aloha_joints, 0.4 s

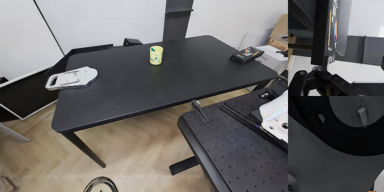R joints -100 71 35 -78 36 108 -41, 390 -536 104, 82 50 -28, 24 14 96, 88. Camera -55 535 457, 65 -21 -73, -32 -95 -2
[-1.753, 1.235, 0.616, -1.364, 0.636, 1.879, -0.721, 0.99]

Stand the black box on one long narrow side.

[-1.752, 1.271, 0.620, -1.329, 0.613, 1.869, -0.711, 1.00]
